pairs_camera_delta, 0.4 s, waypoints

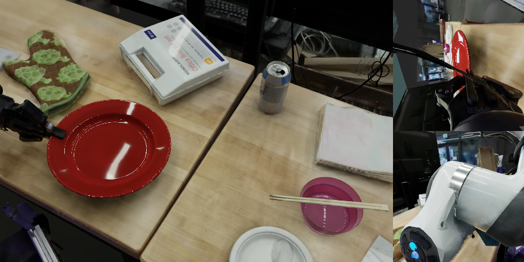R -298 8 833, 92 38 14, -34 55 76, 6. Camera 719, 0 -62 -78

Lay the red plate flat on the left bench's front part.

position x=-24 y=+13 z=+20 rotation rx=+2.6 ry=-3.5 rz=+3.5 grip=-6
